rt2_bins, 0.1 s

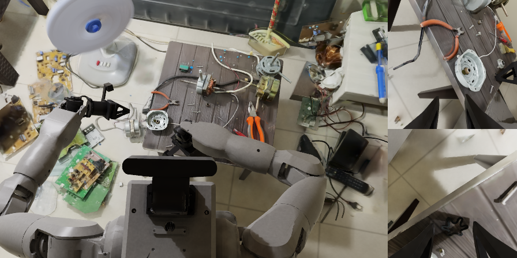R 412 -14 18, -2 0 -100, 71 71 -1, 45. L 550 238 77, 19 -82 -54, -55 -55 63, 30. Camera -10 -37 1384, 35 -1 -94, 3 -100 2

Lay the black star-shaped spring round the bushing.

0 129 127 126 128 128 128 125 128 128 128 128 128 128 170
